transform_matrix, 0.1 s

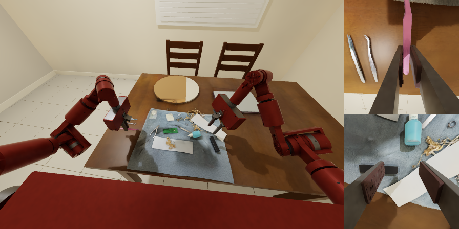R 490 -178 98, -8 24 -97, 95 32 0, 48. L 468 299 63, -1 1 -100, -100 3 1, 9. Base. Head 6 49. Camera 112 5 616, 66 6 -75, 9 -100 0
right matrix: -0.309 0.948 -0.078 0.490 0.916 0.319 0.244 -0.178 0.256 0.004 -0.967 0.098; gripper: 0.048
left matrix: -0.030 -1.000 -0.008 0.468 -1.000 0.030 0.005 0.299 -0.005 0.009 -1.000 0.063; gripper: 0.009
base: 0.000 0.000 0.000
head: 0.099 0.850

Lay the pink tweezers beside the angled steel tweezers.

left matrix: -0.015 -1.000 -0.005 0.496 -1.000 0.015 0.004 0.338 -0.004 0.005 -1.000 0.058; gripper: 0.000
head: 0.099 0.849
